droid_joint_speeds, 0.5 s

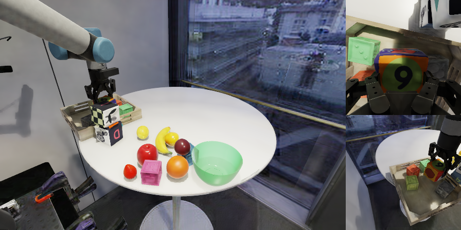R joints -164 -75 107 -121 -90 97, 480 275 111, -1 0 -100, -99 -15 1, 62. Camera 162 -475 452, 63 61 -48, 70 -72 0

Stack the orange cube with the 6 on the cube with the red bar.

[0.00, -0.06, -0.08, 0.15, 0.00, 0.00, 0.74]
